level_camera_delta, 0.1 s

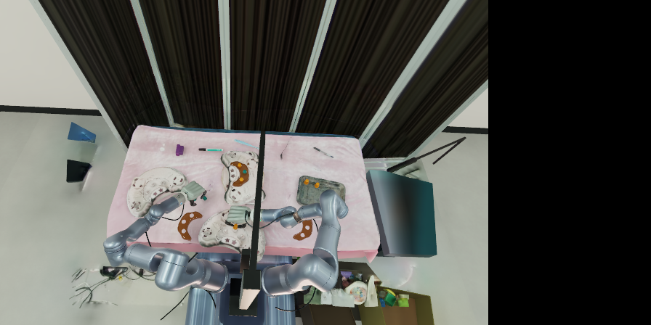R -8 1299 412, -11 91 -41, -98 -4 19, 16, tips -18 97 114, -36 116 137, -40 79 98, -50 82 79, -68 78 74. L -199 1312 546, 11 98 -15, 62 5 79, 36, tips -10 90 119, 6 123 141, 15 78 86, 28 81 72, 46 79 68. Camera 1382, 2 86 51, 100 -3 0

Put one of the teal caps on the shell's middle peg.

R472498492503485500492t500500500 L484501521503501498499m500500500r500500500
